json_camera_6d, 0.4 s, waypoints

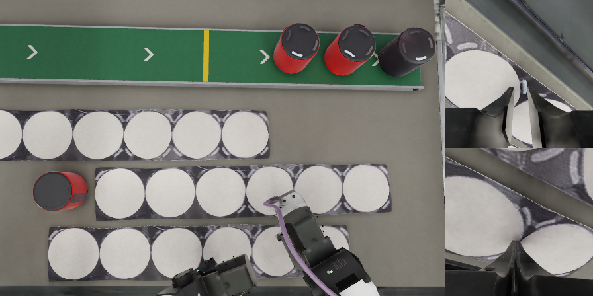R 173 224 850, -8 -4 100, 90 -44 6, 0. L -23 275 825, 22 34 91, -75 65 -6, 18. Camera 878, 3 -10 -99
{"right": {"position": [0.173, 0.224, 0.850], "rotation": [-0.433, -0.898, -0.076, 0.898, -0.437, 0.056], "gripper": 0.000}, "left": {"position": [-0.023, 0.275, 0.825], "rotation": [0.620, 0.675, -0.399, -0.753, 0.655, -0.063], "gripper": 0.018}}

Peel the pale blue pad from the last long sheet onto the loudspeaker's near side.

{"right": {"position": [0.170, 0.226, 0.857], "rotation": [-0.433, -0.898, -0.083, 0.896, -0.438, 0.067], "gripper": 0.000}, "left": {"position": [-0.030, 0.278, 0.838], "rotation": [0.638, 0.669, -0.382, -0.747, 0.658, -0.095], "gripper": 0.018}}
